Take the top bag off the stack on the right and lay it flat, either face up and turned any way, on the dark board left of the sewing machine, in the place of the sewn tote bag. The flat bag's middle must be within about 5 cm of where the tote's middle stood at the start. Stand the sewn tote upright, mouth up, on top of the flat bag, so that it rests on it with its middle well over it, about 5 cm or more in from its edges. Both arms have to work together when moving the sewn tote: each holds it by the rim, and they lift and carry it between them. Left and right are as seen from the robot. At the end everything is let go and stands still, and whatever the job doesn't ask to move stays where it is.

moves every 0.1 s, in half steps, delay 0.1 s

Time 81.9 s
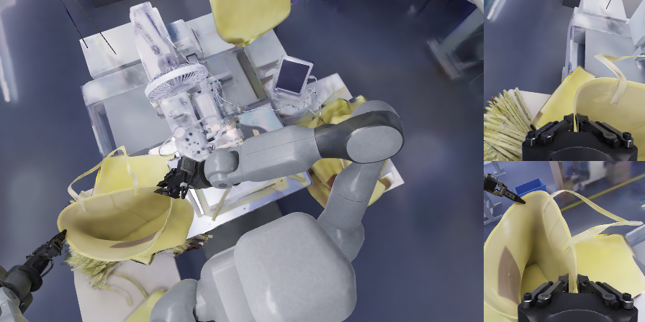C575 R428720281424564492507520598014e566628297 L358721251493579561589477540008e430621166

R465498518500506500500e479528532 L448498540499508502500
R474498511e488536541 L460498530
R477498515497504501500 L463496533501504503500e472500545
R474498528499506502500 L459496550501506503500e463502556
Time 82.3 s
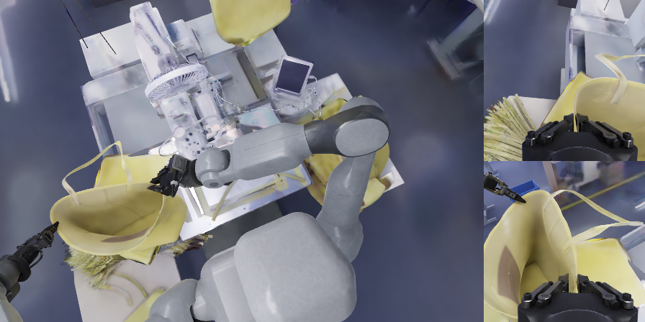C575 R422720285424565496511519598014e562632302 L352721258496579561591477536008e422622173

R481498521e492526527 L466498536
R483500521500504500500e494534532 L468498537499504502500
R477498532497506501500 L464498553499506502500
R482498523 L472498538
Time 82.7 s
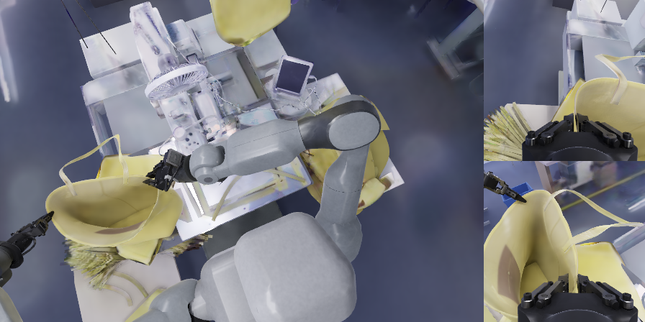C575 R418720291424565499515519597015e560636305 L346721268499579561592477531008e416623181

R482500523500504500500 L470498538501504503500e479504548
R477500532500506500500e488530525 L464500553500506500500e469510561
R482500523e495536530 L470498538
R484504518497504501500 L472502532501502503500
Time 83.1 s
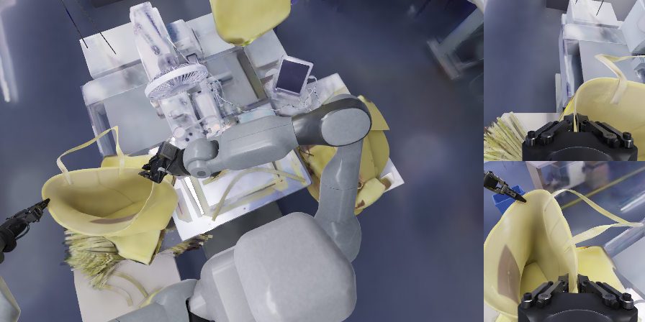C575 R414720297424565503518518597015e557639308 L342721277501579561593477528008e410626190

R485506522497504501500 L475508537501504503500
R485508522499504502500 L475510535e481512544
R489516511e493532523 L481514521e488508536
R495520502e496538526 L486520507
